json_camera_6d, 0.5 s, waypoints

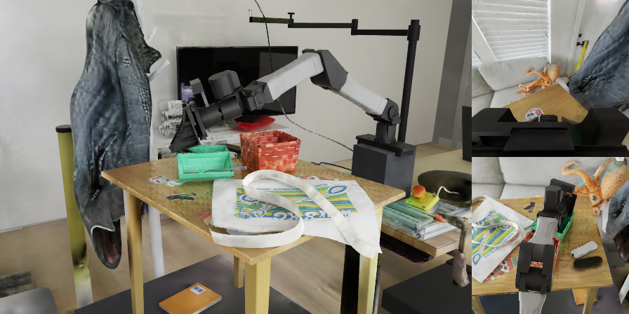R -159 -27 1132, -93 36 -4, -15 -27 95, 50. Camera 367, 0 -96 -28
{"arm": {"position": [-0.159, -0.027, 1.132], "rotation": [-0.327, -0.894, -0.306, -0.149, -0.271, 0.951], "gripper": 0.050}}

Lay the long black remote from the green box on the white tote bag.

{"arm": {"position": [-0.160, -0.028, 1.131], "rotation": [-0.322, -0.893, -0.316, -0.159, -0.278, 0.947], "gripper": 0.050}}
